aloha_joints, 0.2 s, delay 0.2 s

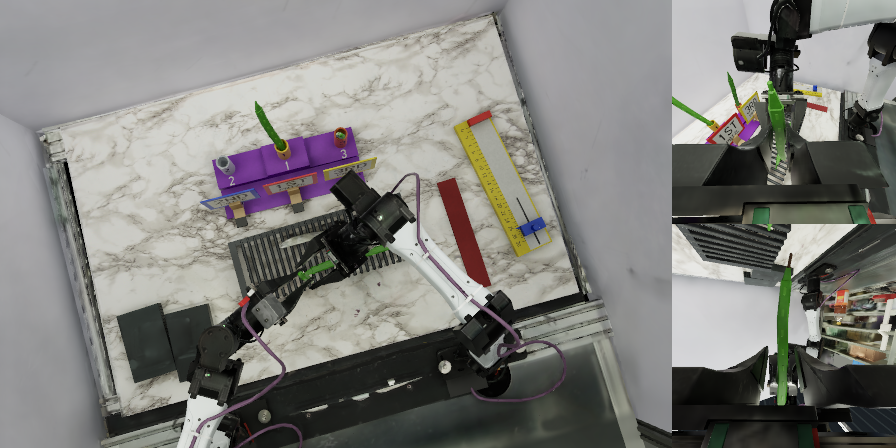R joints 28 112 106 -77 -51 97, 276 18 246, -30 72 -62, -92 -39 -1, 44. L joints -31 65 46 20 36 -2, 271 30 300, 40 -92 0, -91 -40 2, 17. Camera 236 -21 1342, 11 -3 -99, -27 -96 0
[-0.539, 1.143, 0.805, 0.349, 0.625, -0.036, 0.19, 0.493, 1.962, 1.858, -1.352, -0.882, 1.696, 0.49]

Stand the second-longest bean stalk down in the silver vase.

[-0.531, 1.137, 0.810, 0.342, 0.636, -0.035, 0.00, 0.426, 1.985, 1.909, -1.468, -0.878, 1.586, 0.49]
